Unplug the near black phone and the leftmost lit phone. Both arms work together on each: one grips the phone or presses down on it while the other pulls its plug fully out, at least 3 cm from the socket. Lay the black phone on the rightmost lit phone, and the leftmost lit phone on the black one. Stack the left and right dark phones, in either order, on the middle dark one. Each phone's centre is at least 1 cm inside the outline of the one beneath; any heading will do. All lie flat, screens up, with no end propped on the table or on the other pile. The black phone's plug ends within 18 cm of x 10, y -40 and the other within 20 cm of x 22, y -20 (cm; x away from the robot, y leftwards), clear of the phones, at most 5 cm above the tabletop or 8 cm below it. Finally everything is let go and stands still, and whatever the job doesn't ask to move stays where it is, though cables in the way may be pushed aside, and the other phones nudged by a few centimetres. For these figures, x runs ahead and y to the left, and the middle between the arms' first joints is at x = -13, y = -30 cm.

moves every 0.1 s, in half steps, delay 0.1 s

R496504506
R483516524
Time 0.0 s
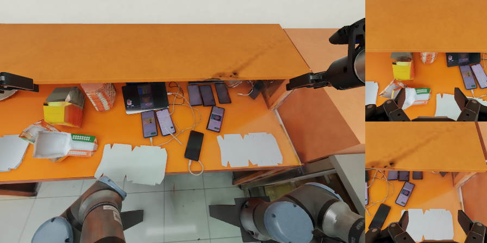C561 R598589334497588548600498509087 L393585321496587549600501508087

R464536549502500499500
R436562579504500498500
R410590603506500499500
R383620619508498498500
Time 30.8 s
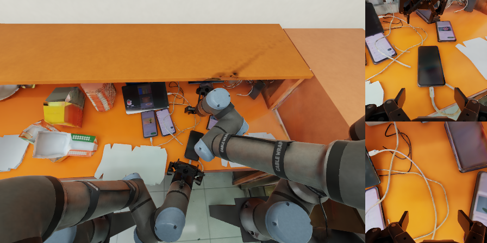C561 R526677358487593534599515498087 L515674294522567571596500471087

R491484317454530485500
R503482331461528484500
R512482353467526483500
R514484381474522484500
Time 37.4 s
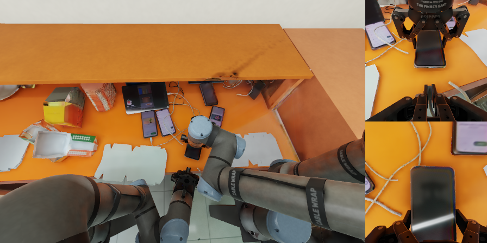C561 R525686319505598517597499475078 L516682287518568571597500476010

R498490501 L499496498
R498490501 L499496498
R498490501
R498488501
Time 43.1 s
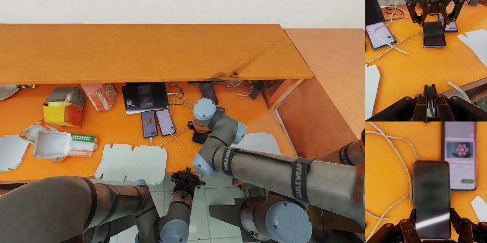C561 R534684336512598518596494472064 L516681287518567572597500476010

R500526496503500501524
R499524494502500499514
R499528494
R499528494
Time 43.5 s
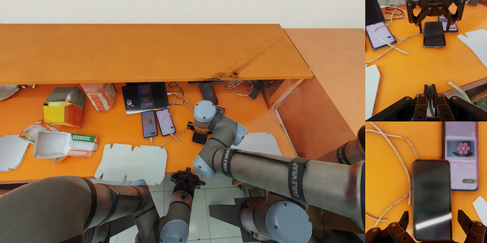C561 R534686336511598519596494472087 L516681287518567572597500476010

R499528498
R500526500
R500522500
R500516500
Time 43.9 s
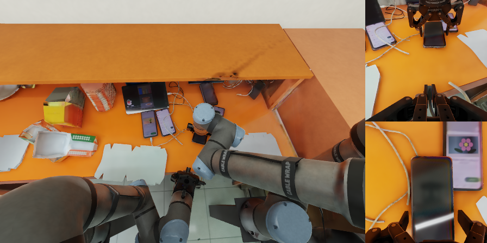C561 R534689336512597519596494472087 L516681287518567572597500476010

R500512500
R500508500
R500502500500500500476
R500500500500500500476
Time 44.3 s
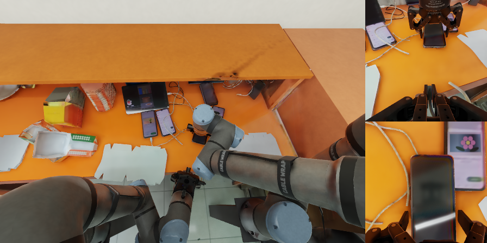C561 R534690336512597519596494472087 L516681287518567572597500476010

R500496500500500500476
R500494500
R500492500500500500486
R498488501500500500486
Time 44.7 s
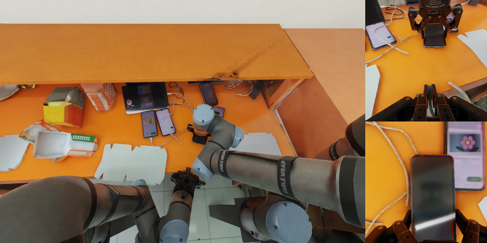C561 R534690336512597519596494472078 L516681287518567572597500476010

R496480502499500503486
R496474502498500505490
R496468502497500508490
R498466501498500510490
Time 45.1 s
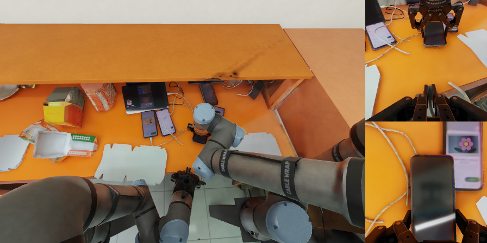C561 R534689336511598518596494472078 L516681287518567572597500476010

R498464501496500511490
R498464501497500513490
R498472501498500510490
R496480502499500507490
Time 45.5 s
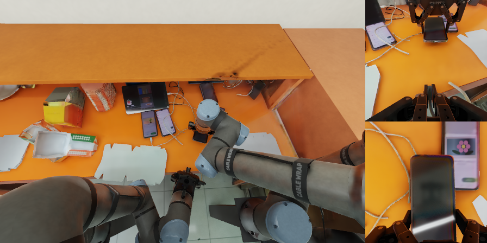C561 R534685336507598517596498472078 L516681287518567572597500476010

R496488502
R498492501
R498496501
R498496501
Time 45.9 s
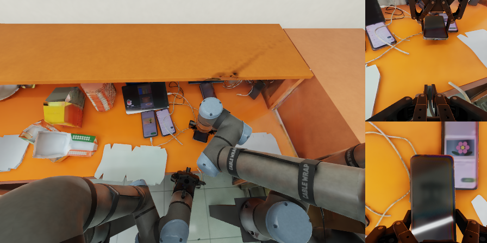C561 R534683336505598517596500472078 L516681287518567572597500476010

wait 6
R508502507 L502502513
R518504513 L504504522
R526504521 L505506533
R531506527 L506508539
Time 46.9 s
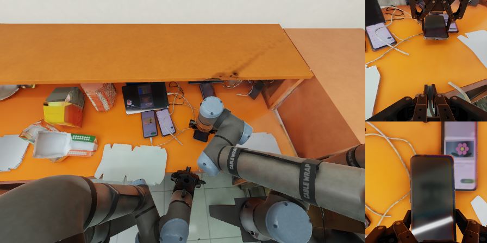C561 R535683336505598517596500472078 L516681288518567572597500476010

R535506530 L506508544
R536506531500502500490 L507508546
R538506530 L507510546
R538506530 L508510547
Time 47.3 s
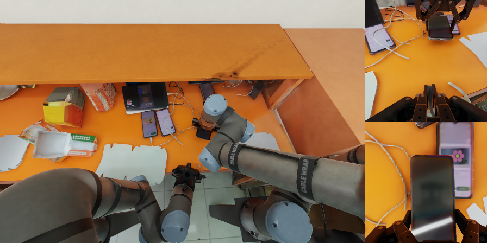C561 R539683340505598517596500472078 L517682293518567572597500476010

R538506530500504500490 L508510547
R538506530 L508510547
R538506530 L507510546
R538506530 L506512544
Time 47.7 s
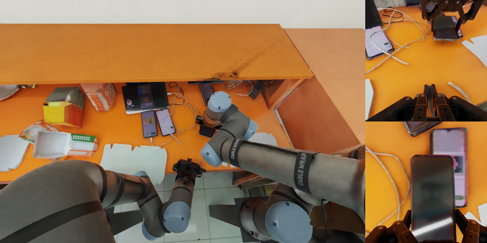C561 R543684343505598517596500471078 L518683299518567572597500476010

R536506531 L506518535
R536506531 L505522529
R536504531500502500490 L503524519
R538504530 L502526513
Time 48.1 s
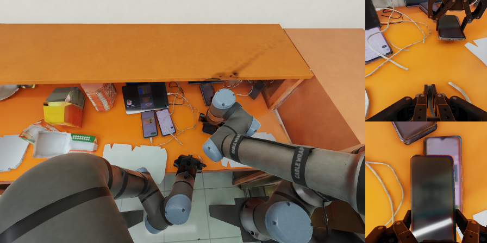C561 R548684347505598517595500470078 L518684303518567572597500476010

R538506530 L501522506
R538506530500504500490 L501518502
R532510529 L501514502
R529514526 L500510500
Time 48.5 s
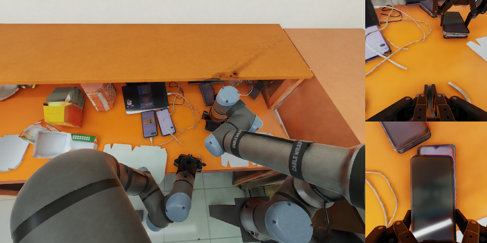C561 R552685351505598517595500469078 L518687304518567572597500476010

R523516520 L500506500500500500518
R516518514 L500504500500500500518
R512516510 L500500500500500500518
R508514507 L500498500500500500518
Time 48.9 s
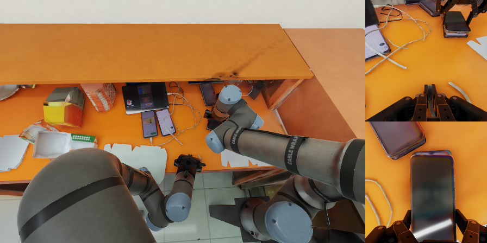C561 R555686353506598517595500468078 L518687304518567572597500476014

R504510504 L501488497500500500509
R504508503 L499478494
R503506501500500500514 L498468492
R502504499500500500509 L498464487
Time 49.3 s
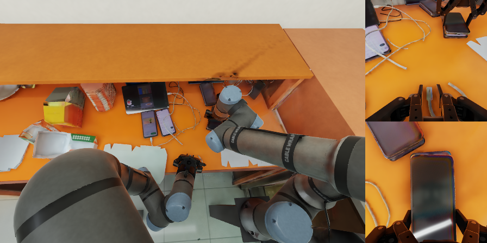C561 R556687354506598517595500468078 L518686304518567572597500476028

R502500499500500500509 L497462486
R502498499500500500509 L496462484
R502498499500500500509 L496470487
R501488497 L496468487
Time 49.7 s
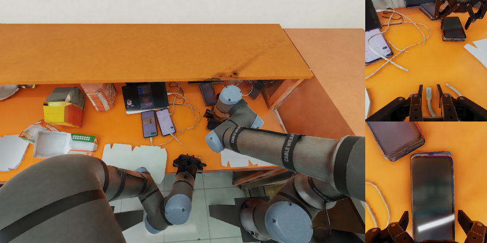C561 R556687354505598517595500468087 L518682303518567572597500476028

R501480497502500499500 L495468485
R500476496505500497500 L496474488
R498474496509500496500 L497480490
R497478495511500495500 L497488495
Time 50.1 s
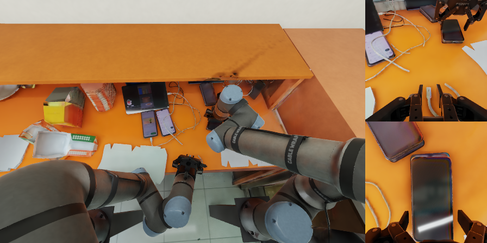C561 R556686354506598518595500468087 L518679301518567572597500476028

R499482494511500495500 L498494496
R499484494512500496500 L499496498
R499484494512500496500
R497486495512500496500
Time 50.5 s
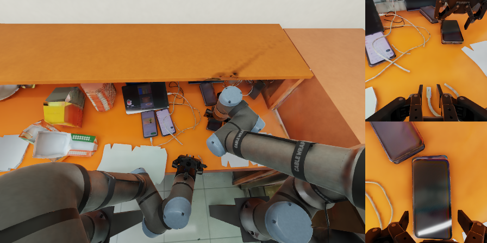C561 R556683353508597522595500468087 L518678301518567572597500476028

R498488496512500496500
R498488496510500497500
R498490496510500497500
R500492496507500496500
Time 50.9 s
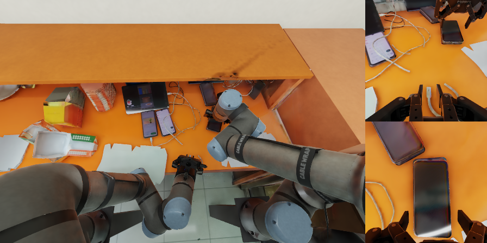C561 R556681353509596527595500468087 L518677301518567572597500476028

R500492496507500496500
R500492496505500497500
R500492496505500497500
R498492496506500499500
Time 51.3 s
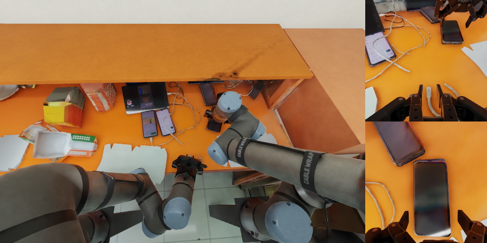C561 R556680353510595530595500468087 L518677301518567572597500476028

R498492496508500498500
R498492496508500498500
R498494496507500496500
R498494496507500496500
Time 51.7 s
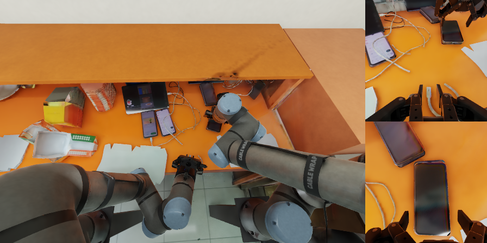C561 R555679352511594532595500468087 L518677301518567572597500476028

R501494497505500497500
R501494497
R501496497
hold
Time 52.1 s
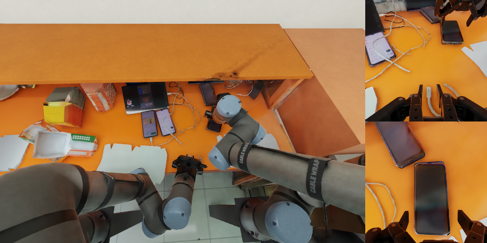C561 R555678352512593535595500468087 L518677301518567572597500476028

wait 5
L474504520500492500500
L403514566502472499500
L311524614504444500500
L322522605504448500500
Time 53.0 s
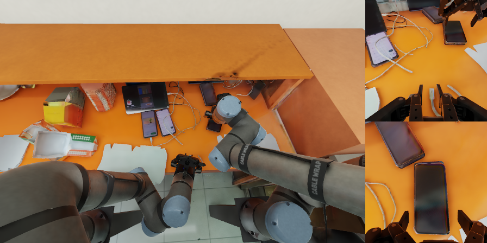C561 R555678352512593535595500468087 L514678304515567573598500480028

L258526616504430500500
L313518582504446500500
L287518575504440500500
L311514556504448500500
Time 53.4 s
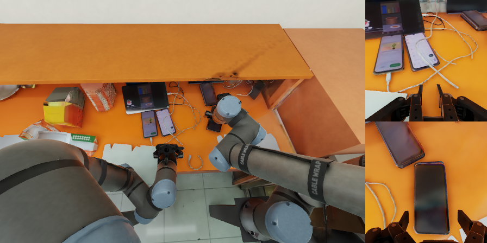C561 R555678352512593535595500468087 L489681317497566575600500505028

L356510538503460501500
L403506521503474501500
L445504510501484502500
L473502504500492500500
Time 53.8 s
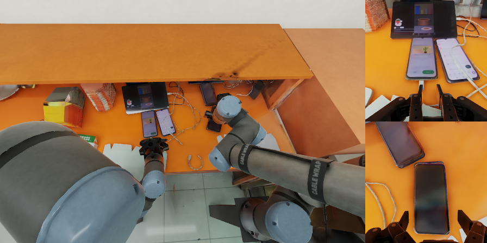C561 R555678352512593535595500468087 L471682323483565575598500522028

L487500502
L494500501
hold
hold
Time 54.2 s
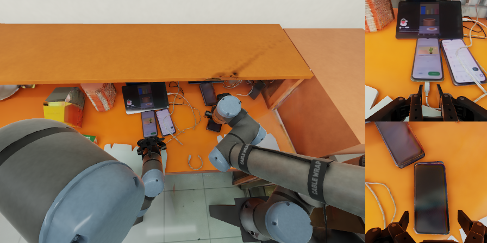C561 R555678352512593535595500468087 L468683323481565574597500525028

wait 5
R484500504500498500500
R445500510496490500500
R384500518489480501500
R311502520481468503500
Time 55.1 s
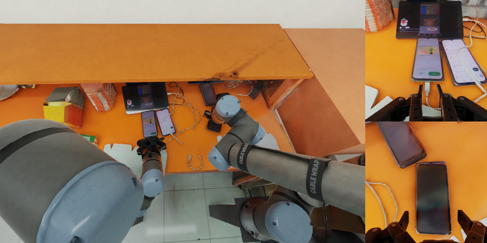C561 R553678353512593535595500469087 L468682323481565574597500525028

R244506516474458502500
R284506510479464502500
R246512497474458502500
R219516479471454501500
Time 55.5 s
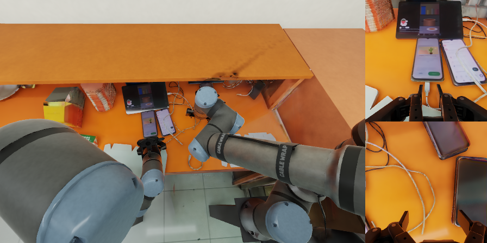C561 R529679355506596528599498483087 L468682323481565574597500525028

R273514479476462501500
R248518460474458502500
R244522444473456500500
R297520452480466501500
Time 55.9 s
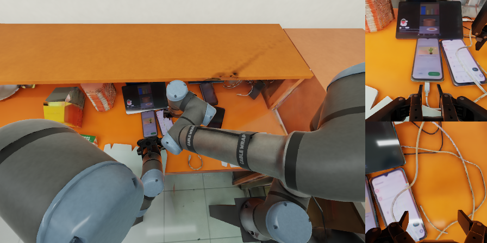C561 R499680353502598518600498501087 L469682323481565574597500525028

R298522440479466499500
R322522439480470501500
R352518446484474499500
R397512460488482499500
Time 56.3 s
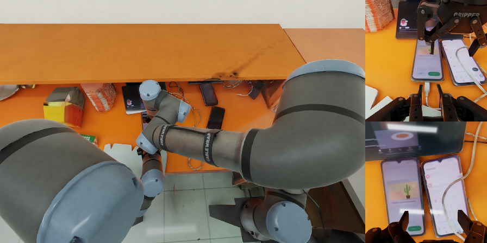C561 R474683347499600509599499515087 L469682323481565574597500525028

R437508473493488499500
R465504484496494500500
R484502490
R491502496
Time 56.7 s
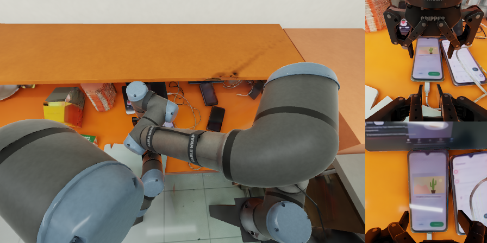C561 R464684343499600506598500521087 L468682323481565574597500525028

R496502497
hold
hold
hold
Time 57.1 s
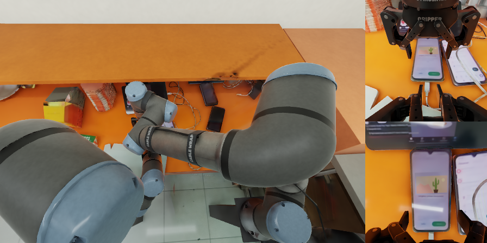C561 R463684342499600505598500522087 L468682323481565574597500525028

hold
R498510501 L493506504
R496522502 L488514508500502500500
R496530502 L484520513
R496536502 L483524515500506500500
R496536502 L486524516
R498534501 L489522514
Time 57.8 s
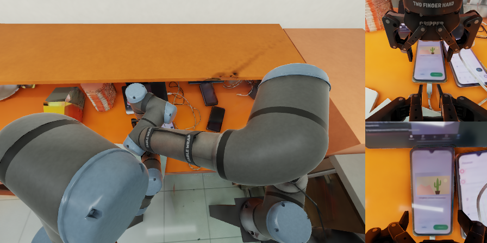C561 R463687343499600505598500522087 L467684325482565574597500524028

R496528500 L493520513
R496524500 L495516512
R496518500 L498514510
R496514500 L500510509
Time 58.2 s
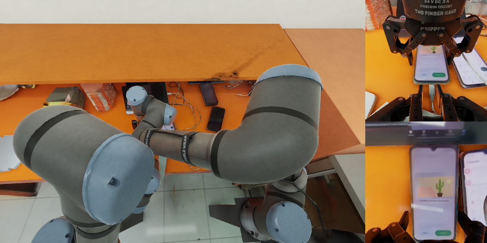C561 R462691343499600505598500522087 L465687326483565574597500523028

R498508501 L501506506
R498506501 L500504504
R498500501500500500480 L501500502500500500472
R498498501500500500480 L501498502500500500472
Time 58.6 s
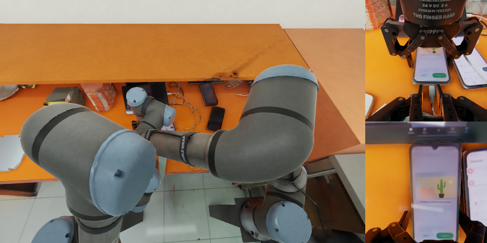C561 R462692342499600505598500522087 L465688327483565574597500522028

R498494501500500500480 L501496502500500500472
R500492500 L500494500
R500490500500500500487 L500488500500500500486
R503488501500500500486 L500486500500500500490
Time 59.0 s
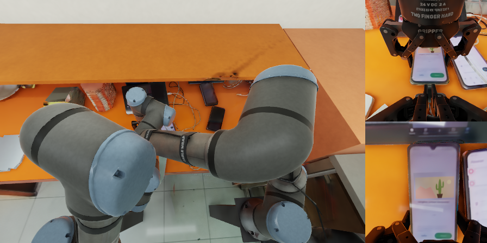C561 R462692342499600505598500522080 L465688327483565574597500522010

R503476501500500500486 L500476500500500500490
R503466501 L500466500500500500490
R503470501 L502470495
R503476501 L503476487
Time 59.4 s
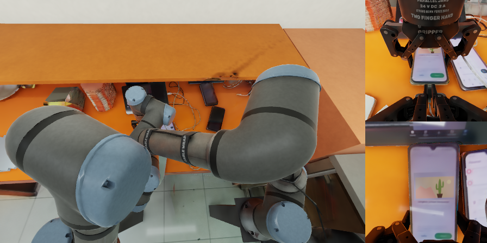C561 R462690342499600505598500522080 L465685327483565574597500522010

R502484499 L504484482
R501490502 L505490475
R499492503 L506494468
R500494504 L508496462
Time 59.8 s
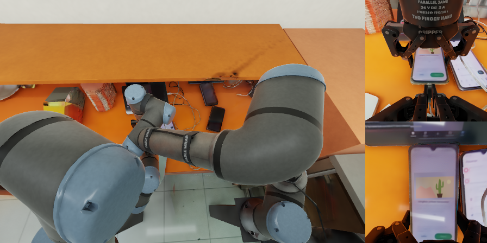C561 R462688342499600504598500522080 L466683325483565574597500522010

R499496503 L508496462
L509496460
L509496460
L509494460
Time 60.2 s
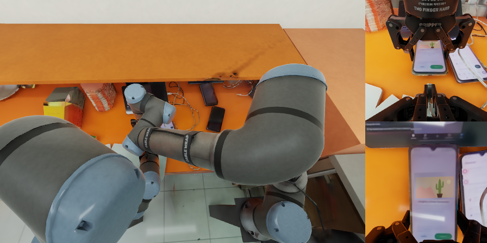C561 R462687342499600505598500522080 L467683321483565574597500522010

L508496467
R500494496 L506492477
R502488490 L504490487
R501484488 L503490492
